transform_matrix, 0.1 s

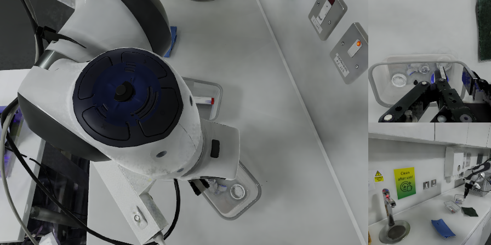R 610 -203 94, 13 14 -98, -53 84 5, 29. Camera 598 -340 555, 3 45 -89, 100 -7 0
matrix: -0.836 -0.534 0.127 0.610 -0.518 0.844 0.139 -0.203 -0.182 0.051 -0.982 0.094; gripper: 0.029

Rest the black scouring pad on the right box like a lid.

matrix: -0.934 -0.244 0.259 0.554 -0.169 0.945 0.280 -0.206 -0.313 0.217 -0.924 0.093; gripper: 0.030
